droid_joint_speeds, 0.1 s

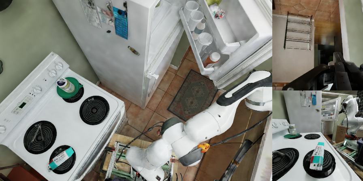R joints -26 25 -29 -68 58 121 -63, 648 -503 417, 80 -4 -60, 5 100 1, 0. Camera 101 75 1159, 34 8 -94, 23 -97 0

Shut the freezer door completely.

[0.00, 0.00, 0.00, 0.00, 0.00, 0.00, 0.00, 1.00]
